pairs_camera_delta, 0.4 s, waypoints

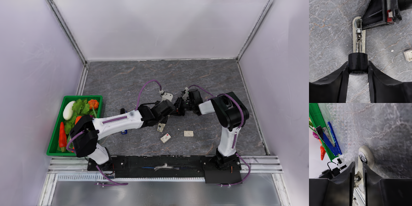R 90 53 1046, -80 5 60, 52 54 66, 12. L 45 66 922, 29 -18 94, 92 33 -22, 27. Camera 963, -3 -49 -87

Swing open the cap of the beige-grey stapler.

R: position x=+8 y=+4 z=+12 rotation rx=-1.0 ry=+4.1 rz=+0.0 grip=+5 | L: position x=-3 y=+8 z=-9 rotation rx=-0.5 ry=+0.9 rz=+0.4 grip=-6
